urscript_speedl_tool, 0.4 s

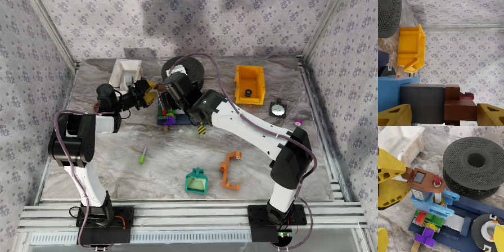R -51 688 524, -29 60 74, 93 -2 38, 79. L -148 767 597, 86 5 51, 4 -100 3, 46. Camera 947, -1 87 49, 100 1 0

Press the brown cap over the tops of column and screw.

speedl(in_tool([0.000, 0.000, 0.000, 0.00, 0.00, 0.00]), a=5) # right
rq_move(37) # right
speedl(in_tool([0.006, -0.007, -0.056, 0.03, 0.03, 0.00]), a=5) # left
rq_move(113) # left
